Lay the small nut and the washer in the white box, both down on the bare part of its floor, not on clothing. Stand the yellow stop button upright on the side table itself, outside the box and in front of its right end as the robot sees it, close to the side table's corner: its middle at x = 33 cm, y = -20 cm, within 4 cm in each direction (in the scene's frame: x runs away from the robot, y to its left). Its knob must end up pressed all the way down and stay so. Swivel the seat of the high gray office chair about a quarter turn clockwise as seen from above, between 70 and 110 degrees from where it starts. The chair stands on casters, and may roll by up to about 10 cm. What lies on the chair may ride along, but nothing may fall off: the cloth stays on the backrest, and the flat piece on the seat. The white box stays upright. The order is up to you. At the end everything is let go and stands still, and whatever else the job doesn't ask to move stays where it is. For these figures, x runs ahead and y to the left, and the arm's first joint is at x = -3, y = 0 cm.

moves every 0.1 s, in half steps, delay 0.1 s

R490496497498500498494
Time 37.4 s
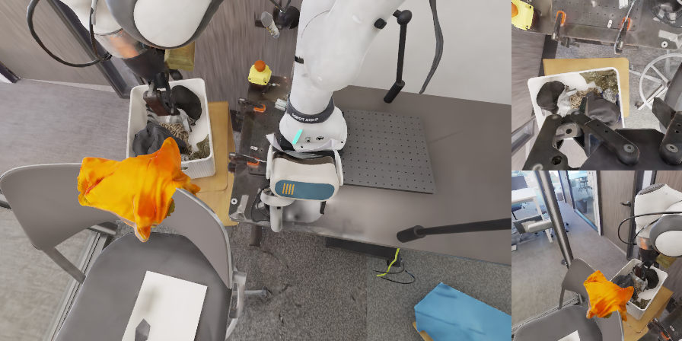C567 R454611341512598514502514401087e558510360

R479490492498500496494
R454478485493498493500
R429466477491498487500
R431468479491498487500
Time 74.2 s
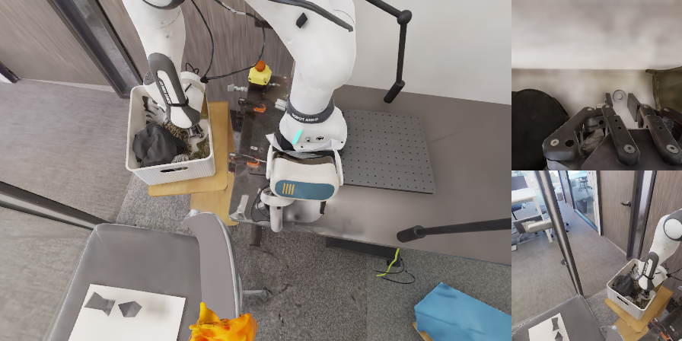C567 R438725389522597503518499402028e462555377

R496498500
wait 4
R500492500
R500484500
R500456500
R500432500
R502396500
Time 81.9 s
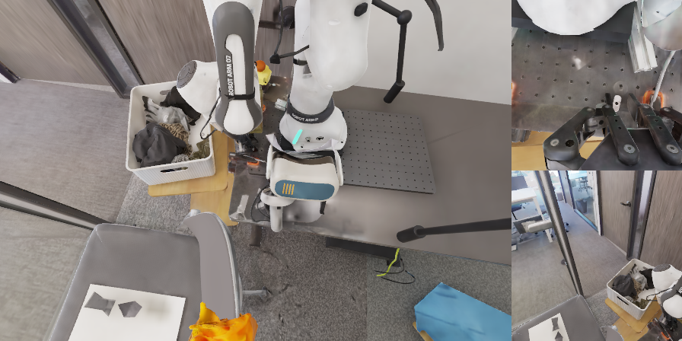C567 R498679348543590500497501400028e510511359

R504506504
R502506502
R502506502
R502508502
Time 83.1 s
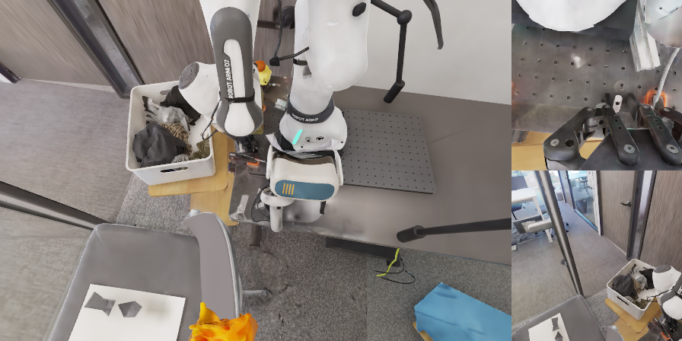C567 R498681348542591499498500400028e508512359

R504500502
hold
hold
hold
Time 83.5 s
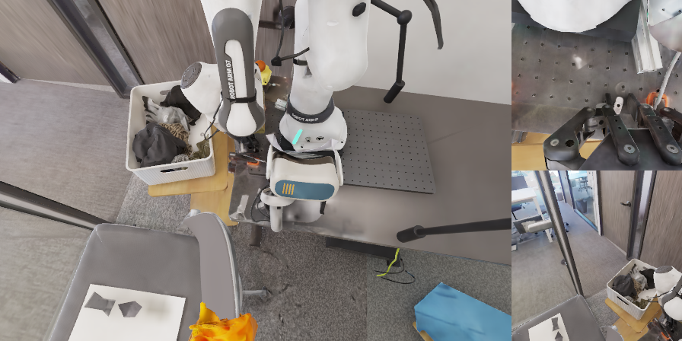C567 R498681348542591499499500400028e508512359

hold
hold
hold
R500500500
hold
R500502500
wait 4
R500502500500500500472
R500502500500500500472
R500498500500500500476
R500496500502500498486e506498501
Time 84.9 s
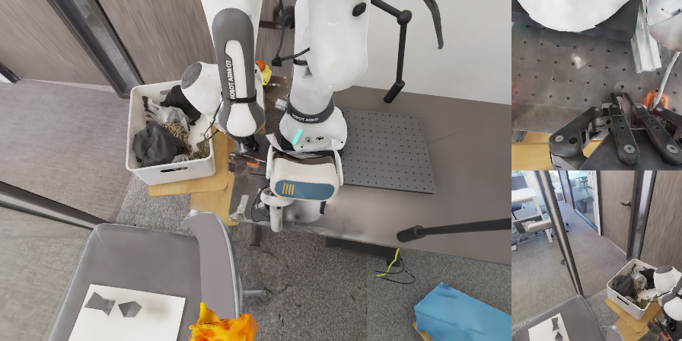C567 R498681348542591499499500400010e508512359

R500496500502500498490
R500496502502500498490
R500496502502500498490
R500496502
R500496502
R500496502
R500496500
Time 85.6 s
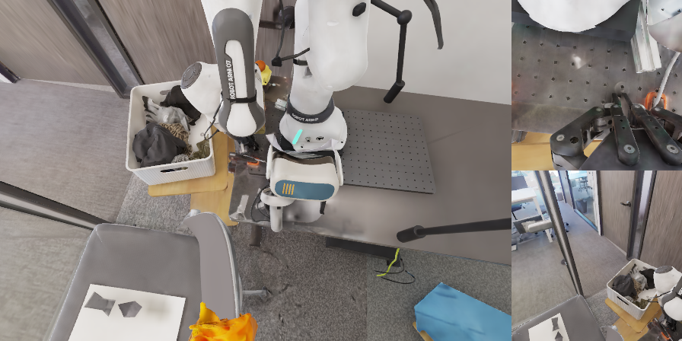C567 R499681348542591499499500400010e508512359

R494490501
R488484501
R480472502
R476462502
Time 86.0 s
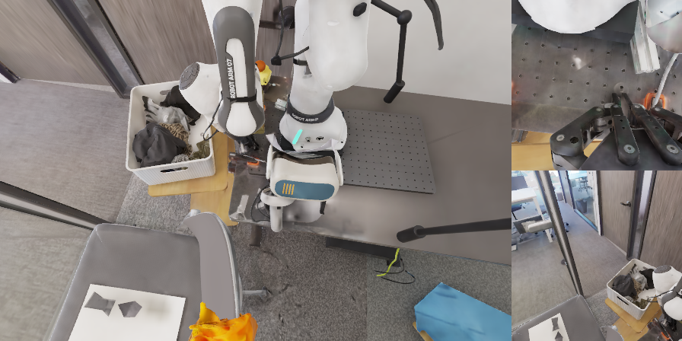C567 R498680348543590500500500400010e510511359

R476462502
R478464504
R484476506
R490486505
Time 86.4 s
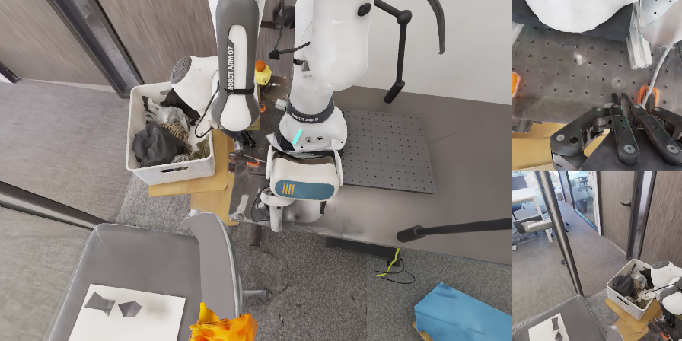C567 R495675348543590500500500400010e516510361

R496494504
R498498504
R500500504
R500500504
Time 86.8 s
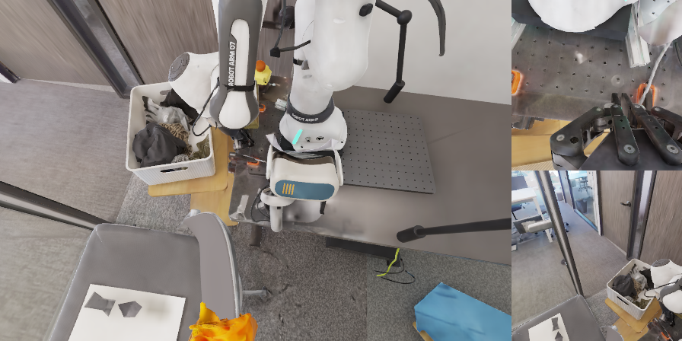C567 R494674348542591500500500400010e518509361

R498500504
R498500504
hold
hold
hold
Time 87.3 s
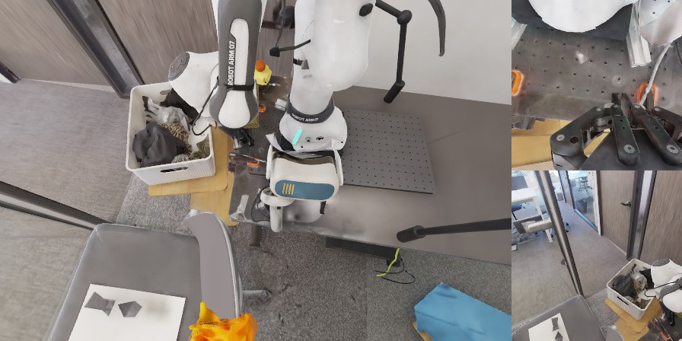C567 R494674348542591500499500400010e518509361

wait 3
R493496507498500502490
R484494516
R463484534498496504490
R447476550499494506490
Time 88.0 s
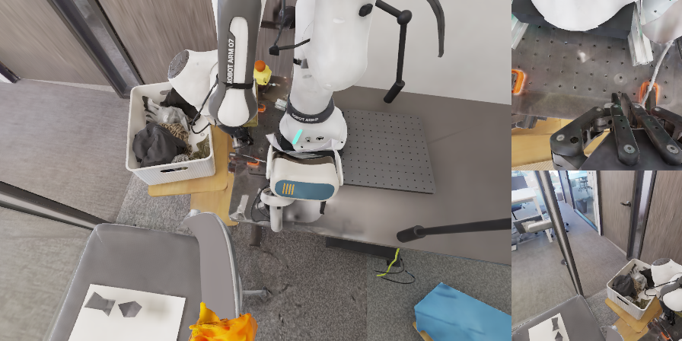C567 R493674350542591500499501400010e519509362

R448476546499494506490
R441476550497492506490
R439478553497490506490
R432478557495490509490
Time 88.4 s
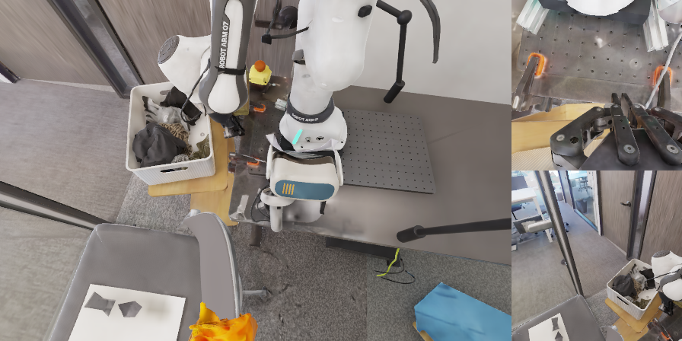C567 R485670358538592502501501400010e521508365

R448486544497492506490
R444492544496492504490
R440498546496490504490
R429502554497488506490
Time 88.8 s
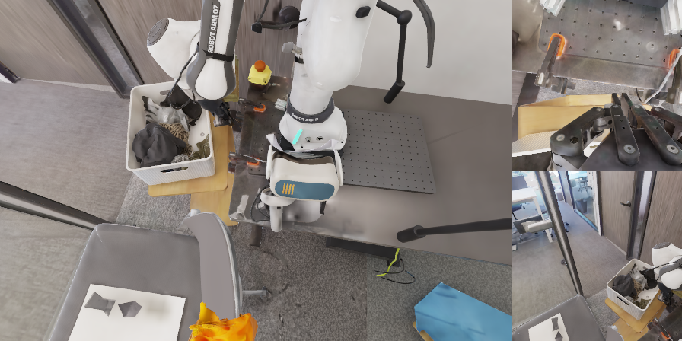C567 R476667366535594502503501400010e521508367

R444508542496490504490
R442516544496490502490
R438524545496488502490
R425528552496488504490
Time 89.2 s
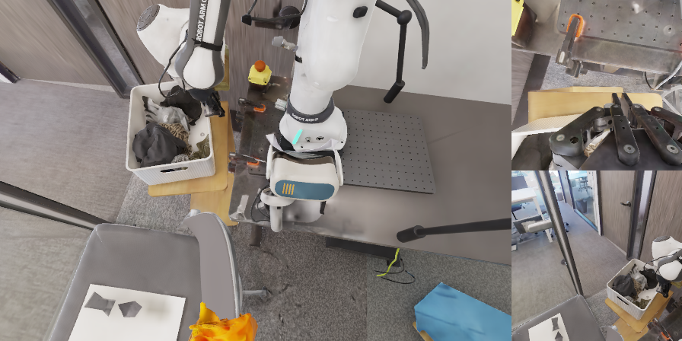C567 R468666373531595503506501400010e518509368

R438528541496490502490
R432532543496490504490
R428534546497488506490
R417534553497486508490
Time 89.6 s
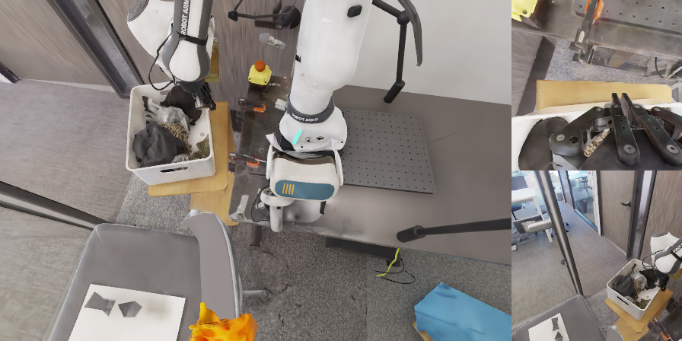C567 R460667381529596503508501400010e513511370

R432532541497488506490
R430536543497488506490
R426540546497488506490
R419544551497488508490
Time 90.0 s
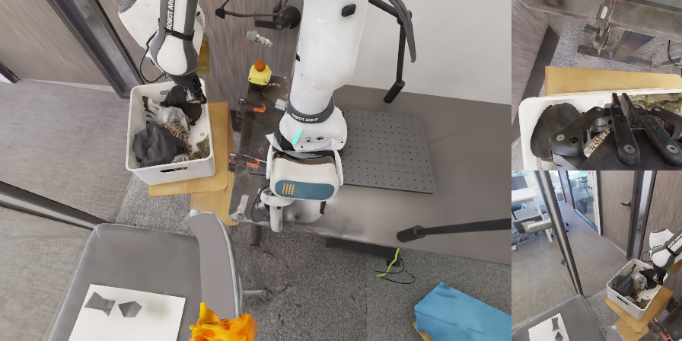C567 R451668388526596503511500401010e506513372

R421562550497488506490
R424582546499488506490
R441584532498490504490
R455600517498490504490
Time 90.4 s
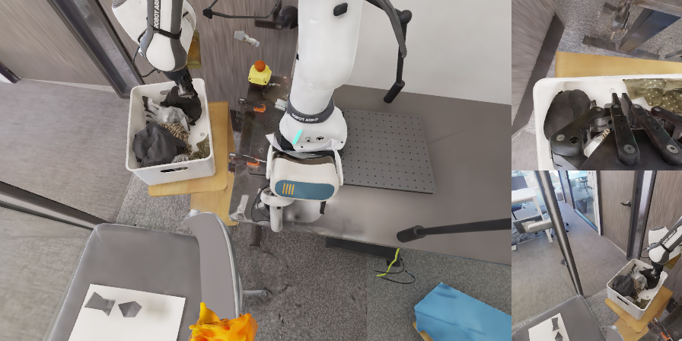C567 R442673396523597504514501401010e498517375

R468612505498492502490
R476620500496492502490
R481628496496494502490
R483630496496494502490
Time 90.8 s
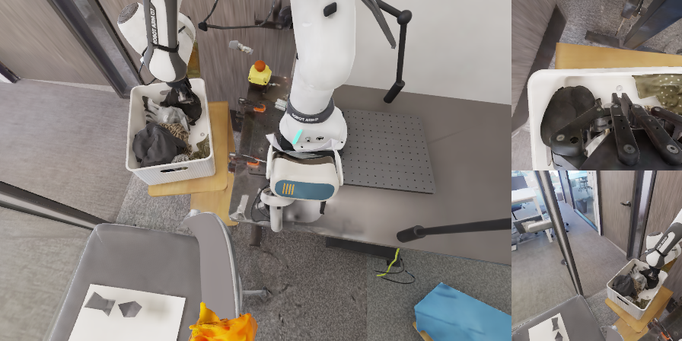C567 R440685398523597504515501401010e487525377

R485632491496494502490
R485604489496494502490
R485604488496496502490
R484606486
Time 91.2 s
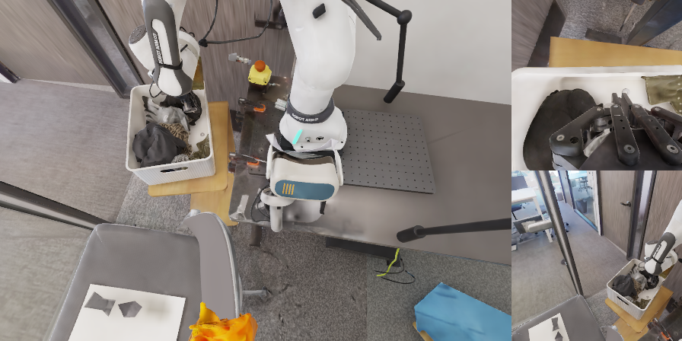C567 R440699399524597505516501401010e477534379

R484604486
R486604483
R488596483
R488586483
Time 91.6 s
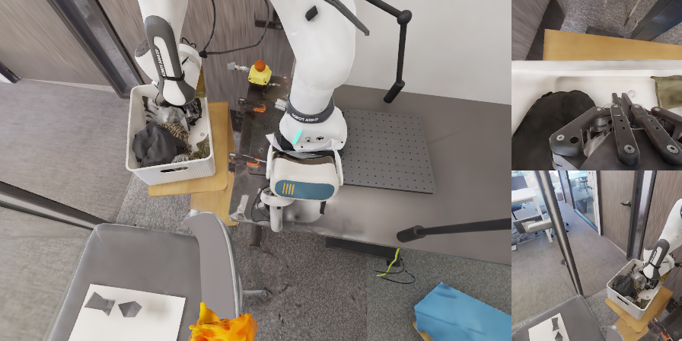C567 R439709399524597505517501401010e471542380

R488576481
R490560481
R490552481
R492548481
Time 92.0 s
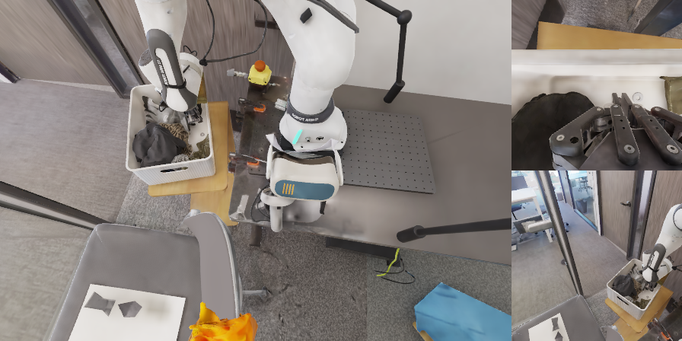C567 R439715400524597505518501402010e467548381

R492548479
R494548479
R496548478
R496546478
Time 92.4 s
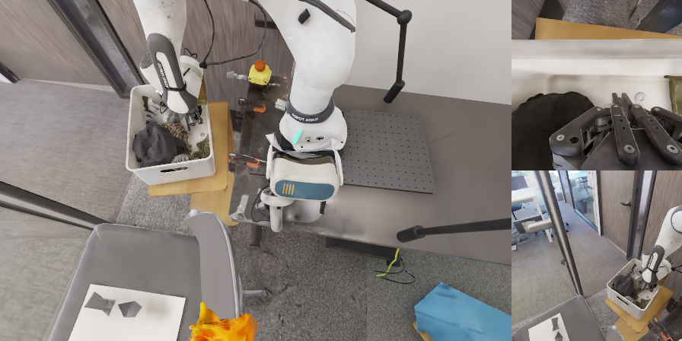C567 R438718400524597505518501402010e466550381

R496542478
R496538478
R496534478
R496530478
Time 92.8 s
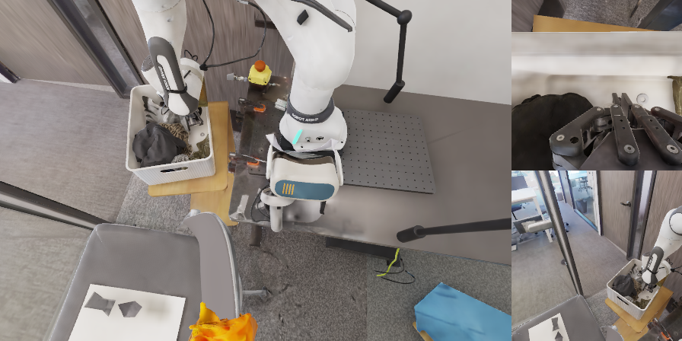C567 R438720400524597505518501402010e465552381

R496528478
R496528478496502504515
R498526482496500502515
R499520488498498502515
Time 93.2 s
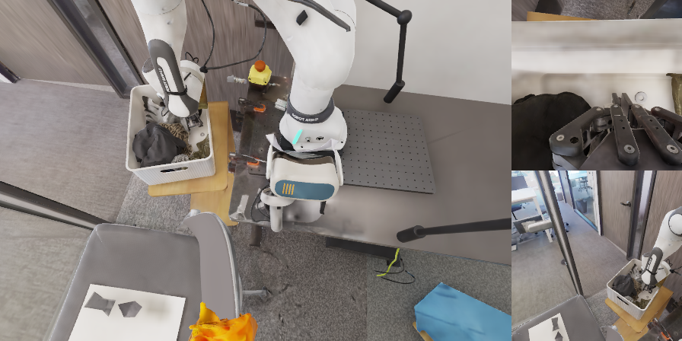C567 R438722398523597504516500401019e464553381

R498510496498498502506
hold
R498496502
R500494502
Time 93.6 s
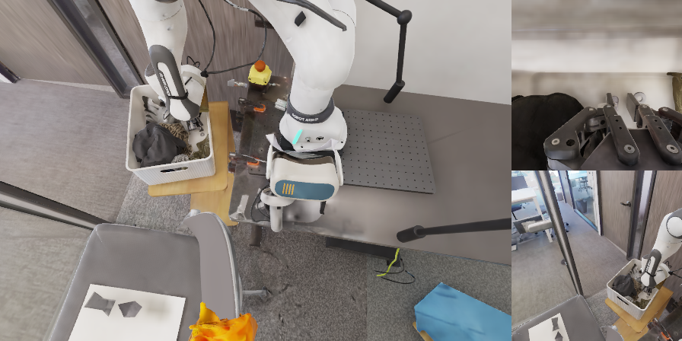C567 R438724397522598503517500401025e463555381

R502494502
R502494500
R502494500
R502494500
R502494500
R502494500
R502494500
R502494500
R504494500
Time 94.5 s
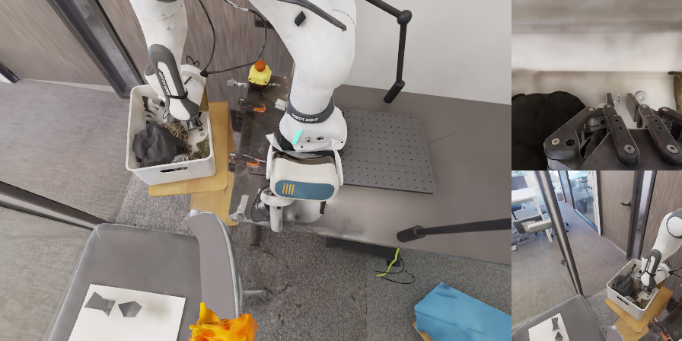C567 R437724397521598503517500402025e463555381

R504496498
R506498497
R504498498
hold
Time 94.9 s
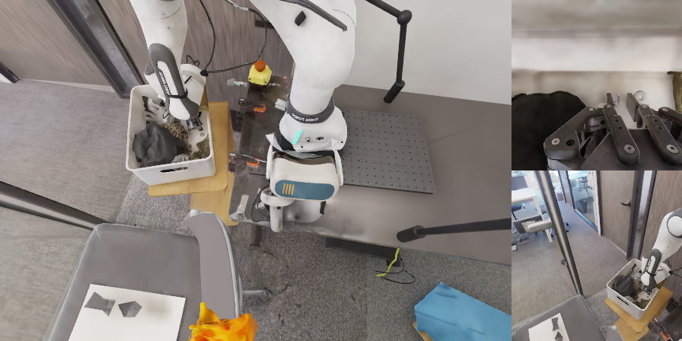C567 R438723397521598503517500401025e464554381

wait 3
R500492500
R500484500
R500458500
R502434500
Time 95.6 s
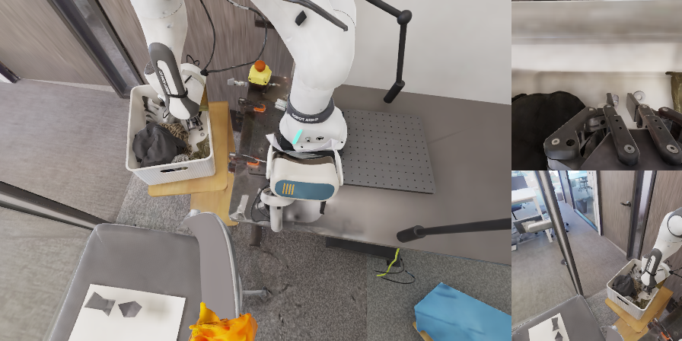C567 R437722397521598503517500401025e465552381

R504400500
R506374499
R508352499
R510338501
